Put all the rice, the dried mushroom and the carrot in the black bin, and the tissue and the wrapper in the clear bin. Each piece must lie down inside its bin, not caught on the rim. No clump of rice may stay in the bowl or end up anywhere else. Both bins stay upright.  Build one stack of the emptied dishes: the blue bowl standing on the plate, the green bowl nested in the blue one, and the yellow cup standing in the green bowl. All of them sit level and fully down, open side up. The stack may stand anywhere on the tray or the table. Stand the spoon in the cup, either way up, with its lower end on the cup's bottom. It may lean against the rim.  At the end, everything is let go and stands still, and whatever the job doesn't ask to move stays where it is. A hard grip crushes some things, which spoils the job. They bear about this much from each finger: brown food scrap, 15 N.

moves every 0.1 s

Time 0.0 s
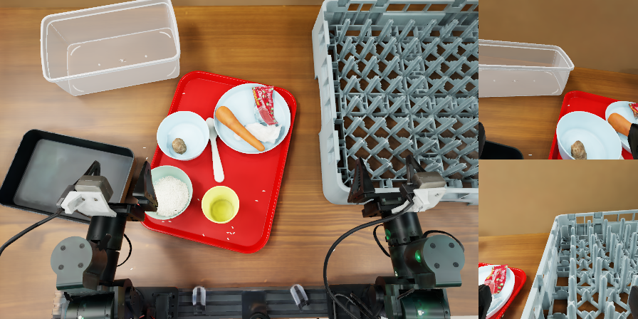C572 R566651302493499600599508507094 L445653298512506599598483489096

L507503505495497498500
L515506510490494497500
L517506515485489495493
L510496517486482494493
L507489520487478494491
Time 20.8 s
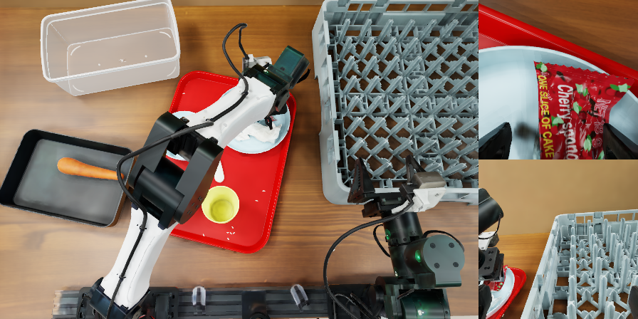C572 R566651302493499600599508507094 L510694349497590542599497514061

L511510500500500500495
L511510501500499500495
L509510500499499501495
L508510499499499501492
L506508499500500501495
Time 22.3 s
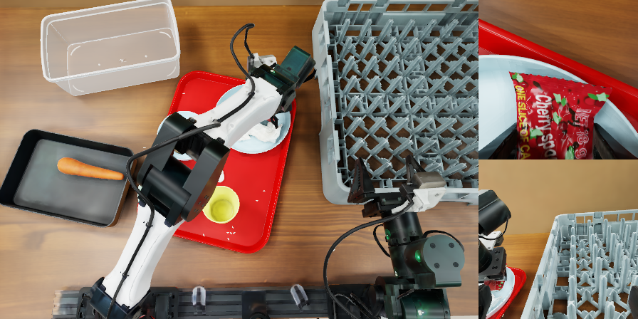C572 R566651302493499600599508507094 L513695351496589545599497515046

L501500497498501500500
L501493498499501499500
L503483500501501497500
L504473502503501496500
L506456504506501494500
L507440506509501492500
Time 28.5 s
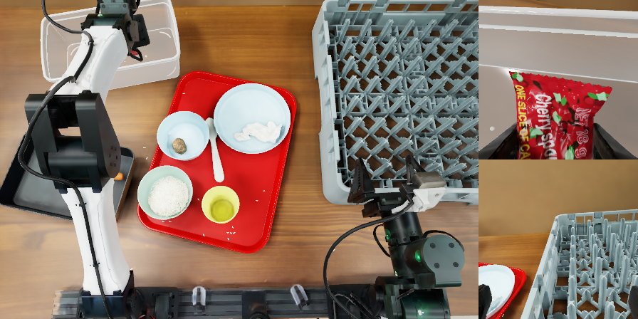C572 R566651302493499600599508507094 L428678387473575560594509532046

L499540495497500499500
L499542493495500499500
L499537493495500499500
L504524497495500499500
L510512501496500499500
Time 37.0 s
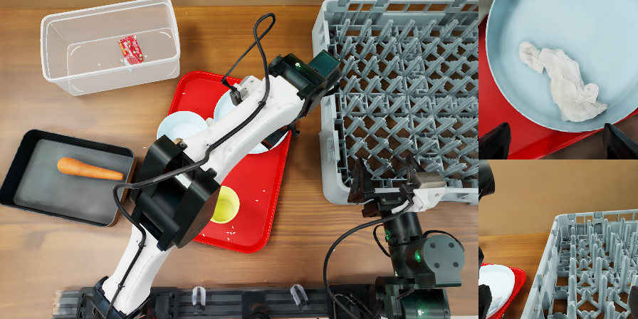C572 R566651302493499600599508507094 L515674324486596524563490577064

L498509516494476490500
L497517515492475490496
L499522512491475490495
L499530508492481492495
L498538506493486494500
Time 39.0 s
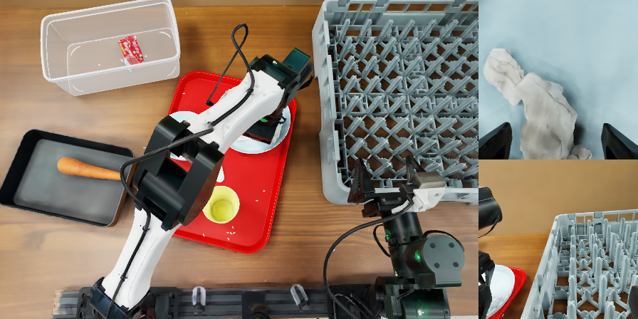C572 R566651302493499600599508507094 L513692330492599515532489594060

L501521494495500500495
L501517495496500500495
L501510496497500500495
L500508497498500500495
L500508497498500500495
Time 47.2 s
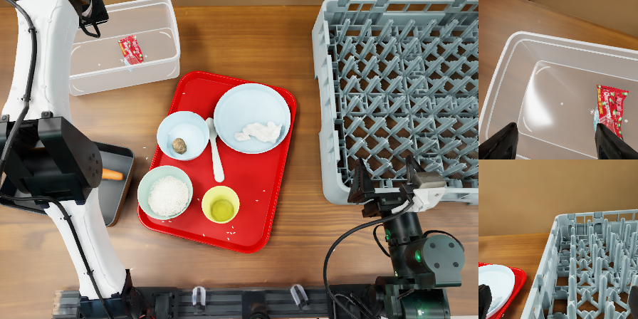C572 R566651302493499600599508507094 L414649376466578552590512541053

L478554511493506502500
L485560508492505500500
L490560507494504499500
L493560507495503498500
L495560505495503498500
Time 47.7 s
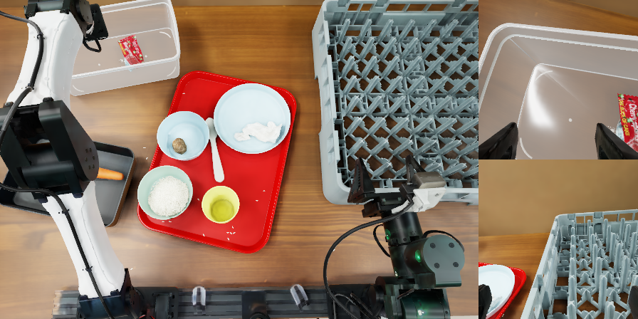C572 R566651302493499600599508507094 L409666380465579551591515538053

L495558504495502498500
L495552502495502498500
L496546501496502498500
L497540501496502498500
L497536500496502498500
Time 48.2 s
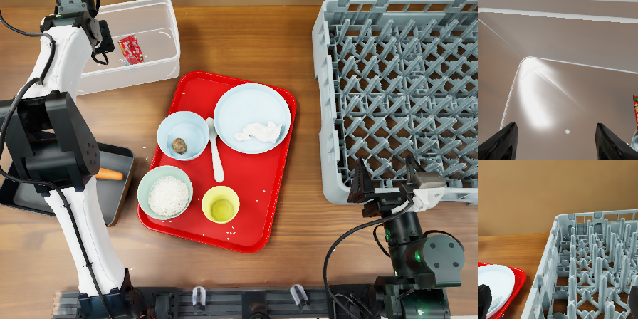C572 R566651302493499600599508507094 L407679381466579550591516538053

L498533500496501498500
L498531499496501498500
L498527499497501498500
L499517501497501498500
L499509503497501498500
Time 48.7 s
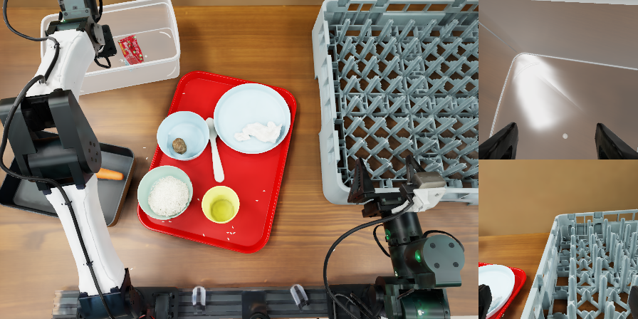C572 R566651302493499600599508507094 L407683381466580549591516537053

L499507504497501498524
L499505507499501498524
L499505506500501499514
L499508505
L499509504
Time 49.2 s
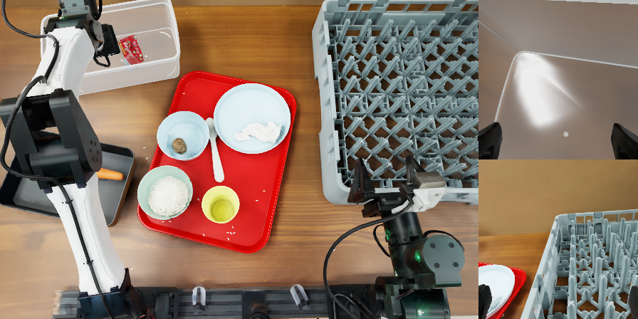C572 R566651302493499600599508507094 L407683381466581548591516537074

L499509504
L500507503
L499503503
L499499502
L499498501
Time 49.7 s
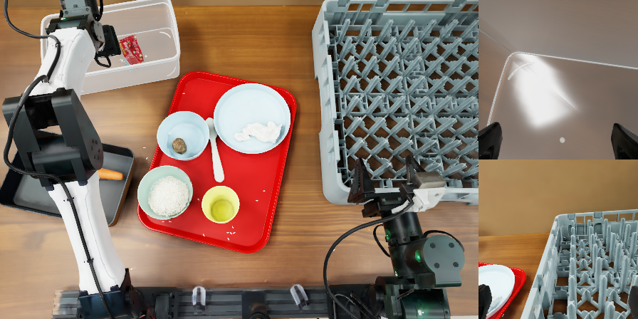C572 R566651302493499600599508507094 L407685382467581548592516536074

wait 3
L503480500503502500500
L506460500506505501500
L517454494505512501500
L528448487503519501500
L537450485502524501500
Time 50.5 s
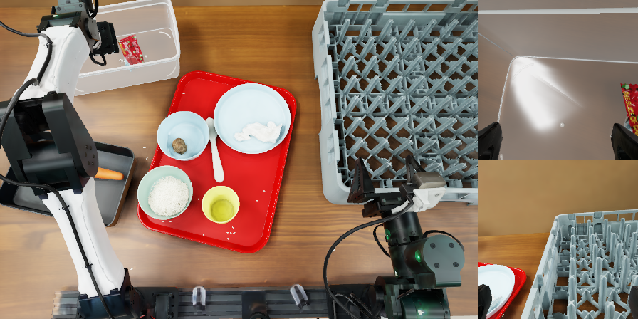C572 R566651302493499600599508507094 L410676380473581552595515526074

L541458483500527500500
L547467481498529500500
L550472479497530500500
L538479484498522500500
L538480483499522500500
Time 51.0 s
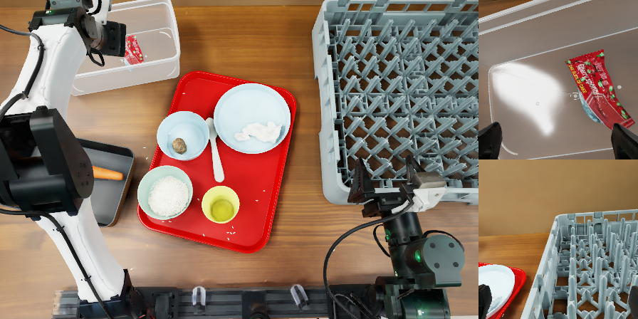C572 R566651302493499600599508507094 L422666376489582556599515496074

L540482479498523500500
L547483474497527500500
L551481475498529500500
L552484473498529500500
L551488472498529500500
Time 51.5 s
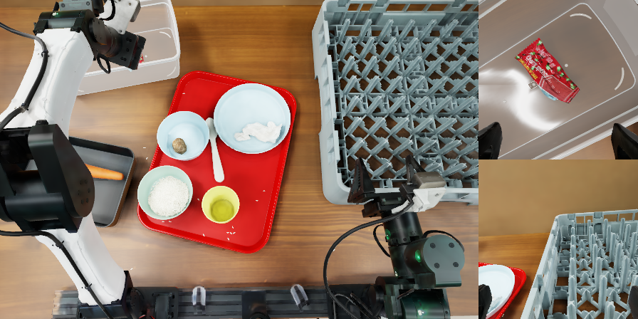C572 R566651302493499600599508507094 L436663369506586551593514465074

L538491478499522500500
L537493478499522499500
L540495474498523499500
L534494477499519499500
L538492476500520499500
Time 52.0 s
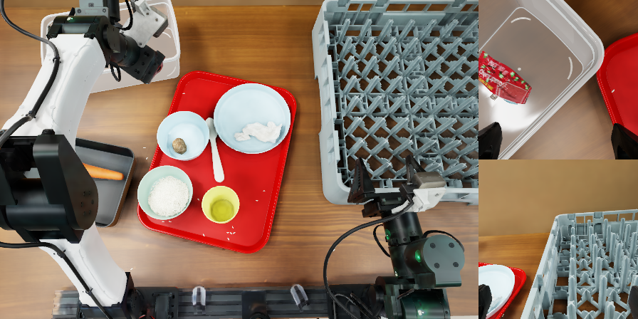C572 R566651302493499600599508507094 L448663363519588545581512442074

L540493473499522499500
L534493476499518499500
L537494476499521499496
L539495473499523499500
L533494476499519499500
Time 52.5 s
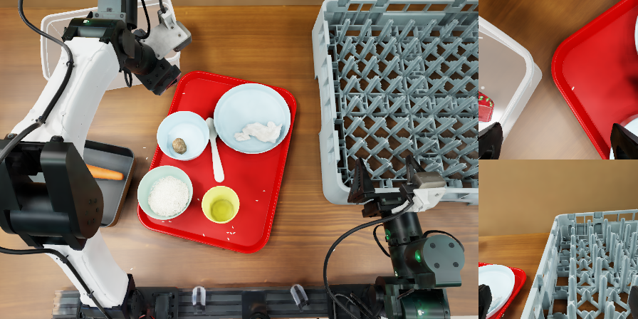C572 R566651302493499600599508507094 L460664357528589535565509424073

L537493475499520498500
L539493472499522498500
L533492477500518498500
L535492476500520498500
L537493472499522498500
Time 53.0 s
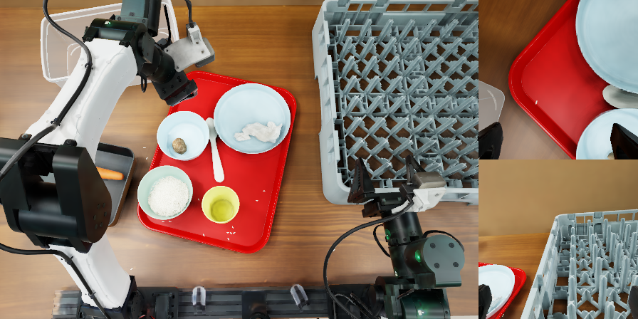C572 R566651302493499600599508507094 L472665351535591524546505411073

L532492477500518498500
L536491478501520498500
L537492475500522498500
L531491480500518498500
L534492483501520497495
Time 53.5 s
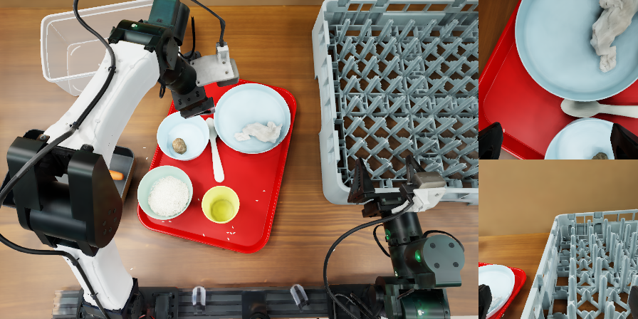C572 R566651302493499600599508507094 L483665343539591511523502403072

L536496482500522497508
L542505479498526497508
L543512479497526497500
L531511485497519498500
L524512489499512497500
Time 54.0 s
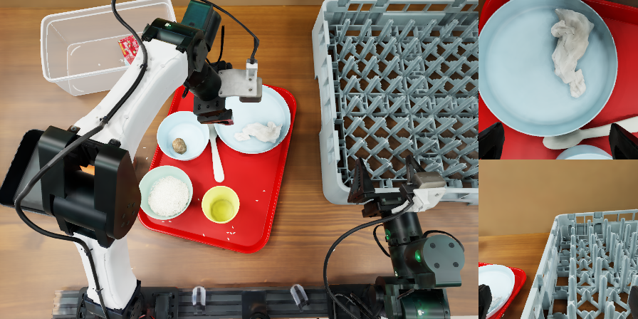C572 R566651302493499600599508507094 L496668338541591498497499400071

L520511493501506497500
L520514492500504498500
L518518487497503499500
L514520486496501499500
L511519487495500499500
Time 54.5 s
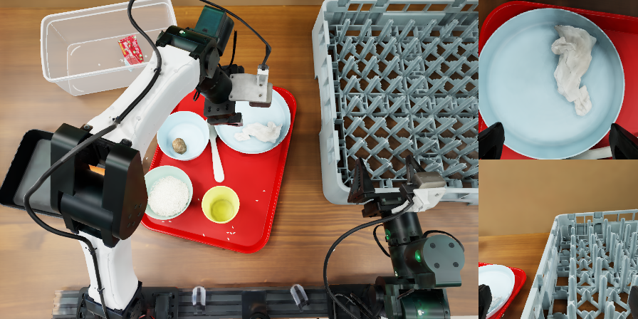C572 R566651302493499600599508507094 L501671338542591499492503400071

L510517487495500500500
L511516488495500499500
L511516487496500499500
L510517487496500500500
L508514487495500500500
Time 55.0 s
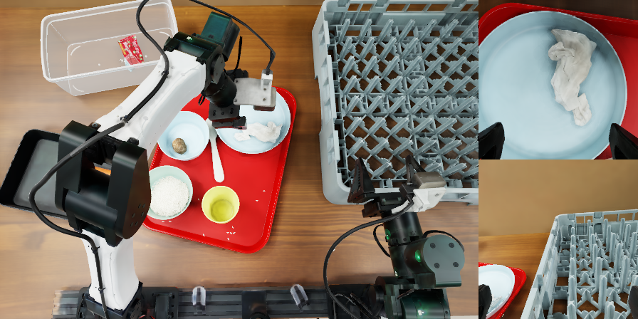C572 R566651302493499600599508507094 L504674338543590499492503400071

L506512488495500500500
L505510489496499500500
L505509489496499500500
L504508489496499500500
L504508489496500500500
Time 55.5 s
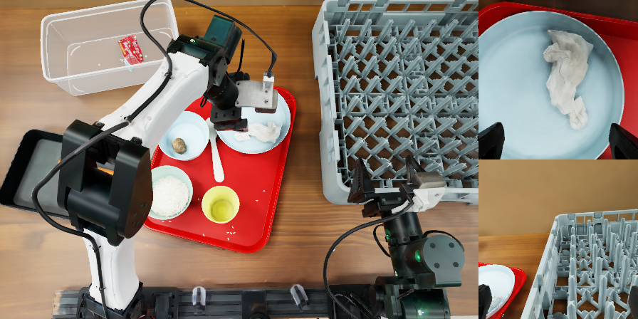C572 R566651302493499600599508507094 L504675336542591497493501400071

L504506492
L503503495
L502502497
L501501498
hold
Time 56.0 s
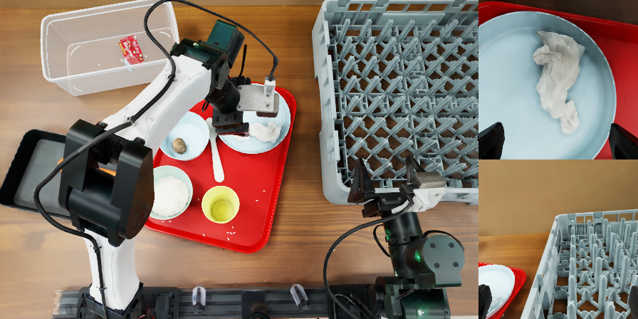C572 R566651302493499600599508507094 L505677335542591495493498400071

hold
hold
hold
L505513500501495500507
L509527500501491500500
L510533496498490501500
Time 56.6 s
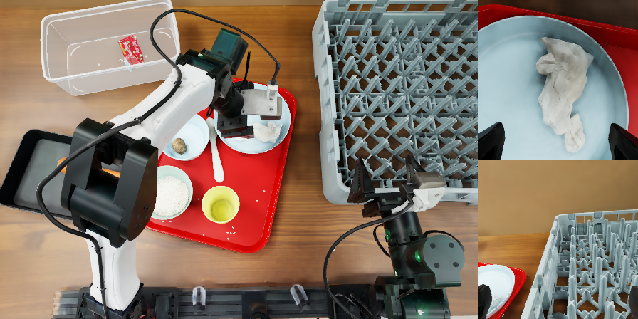C572 R566651302493499600599508507094 L508682335545589499496501400070

L509532498497492502500
L507530501498494503500
L505529501498496503500
L502524501499497503500
L500519502500498503500
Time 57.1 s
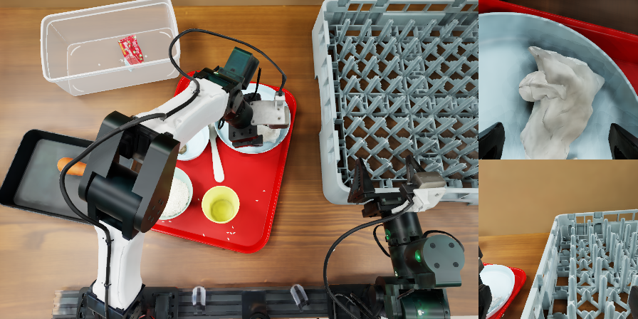C572 R566651302493499600599508507094 L512693335545589499501499400070

L498512501500498503500
L497507501500498503500
L497506502501499503506
L498508502
L497508502
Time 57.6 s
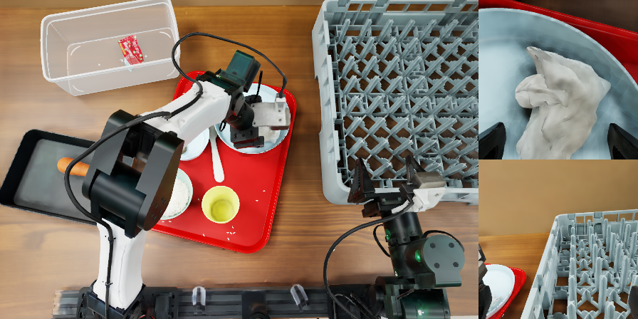C572 R566651302493499600599508507094 L513694335545589500501499400069

L496508501500499503506
L496508500500499503500
L496507500500499503500
L495508500500499503500
L495508500500499503500
L495507500500499503500
L496500501501500503506
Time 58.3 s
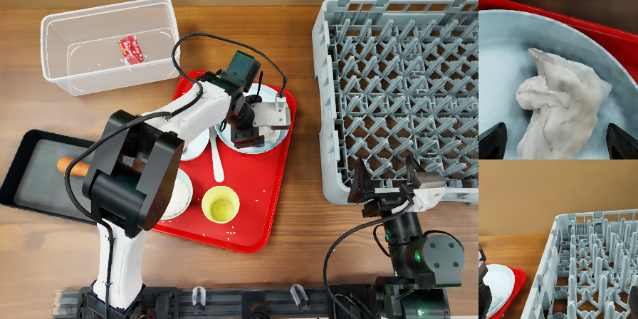C572 R566651302493499600599508507094 L513695335545589500502499400067

L497493502501500502500
L498483504504500500500
L499472506506500499500
L501456508509500498500
L502440511513499496506
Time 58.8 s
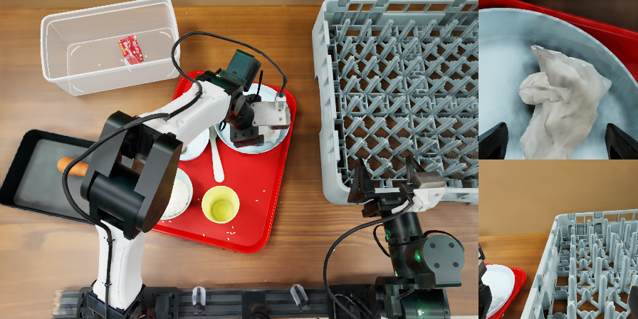C572 R566651302493499600599508507094 L513692335544590502502501400065

L503444511512500495500
L503456508509500495500
L502472504505500497506
L502478503504500498500
L502478503504500498500
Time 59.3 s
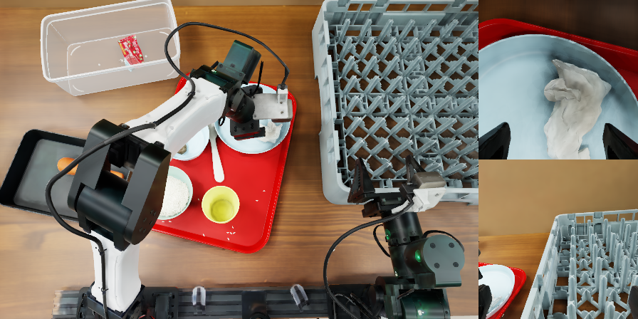C572 R566651302493499600599508507094 L513685337546588508503507400063

L502478503504500497506
L502479503504500497500
L502483503503500498500
L501491502501500499506
L501498502
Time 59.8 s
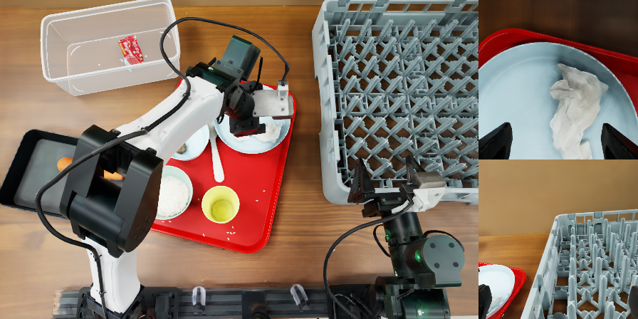C572 R566651302493499600599508507094 L513680337547588510503510401060

L502498503
L502497503501500499506
L502498503
L501498503
L501499502500500499506
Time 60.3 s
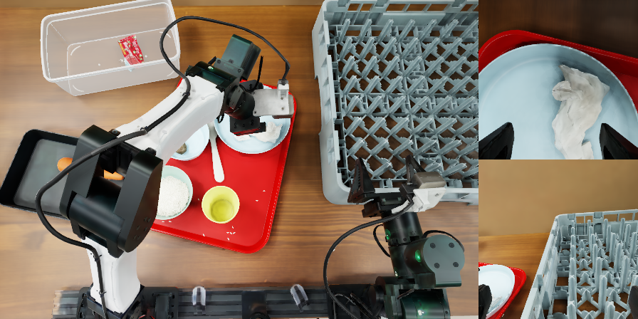C572 R566651302493499600599508507094 L513679337548587511503510401058

hold
hold
L500501500500500500506
hold
hold
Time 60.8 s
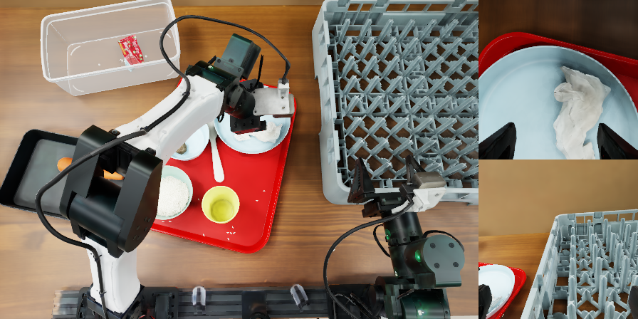C572 R566651302493499600599508507094 L513679338548587511503511401055

L500501500500500500506
hold
hold
L500501500500500500506
hold
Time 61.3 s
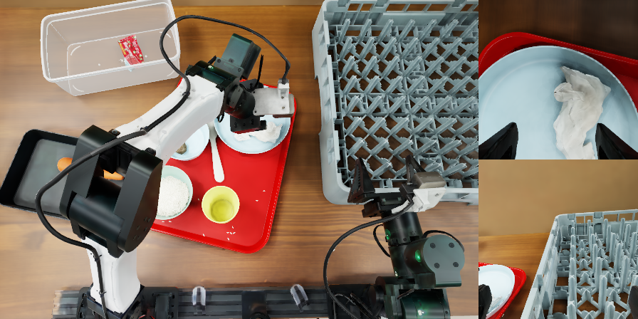C572 R566651302493499600599508507094 L514679338548587511503511401052

hold
L500502500500500500506
hold
L499502499
L499502499499500500506
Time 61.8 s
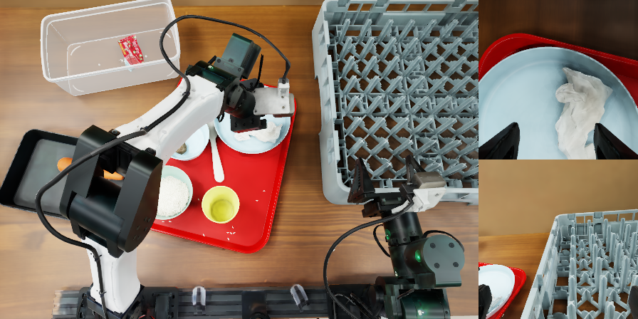C572 R566651302493499600599508507094 L514679338548587511503511401050

L499502499
L499502498
L500502498499500500506
L499502498
L499502499
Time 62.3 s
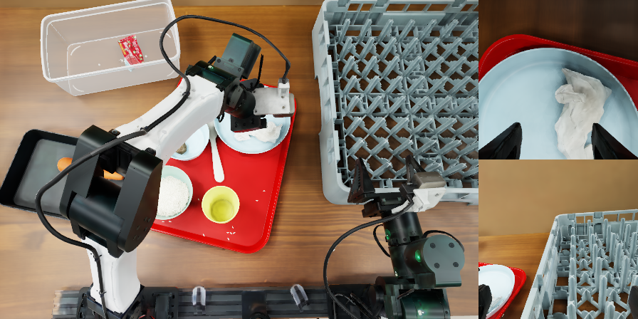C572 R566651302493499600599508507094 L514679338549587511503511401047

L499502499499500501506
L500502499
L499502499
L499502499500500501506
L499502500
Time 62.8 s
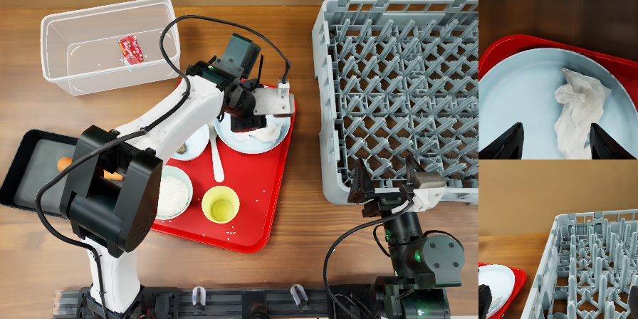C572 R566651302493499600599508507094 L514679338549587511503511401045

L499502500
L499502500500500501506
hold
L499502500
L499502500500500500506
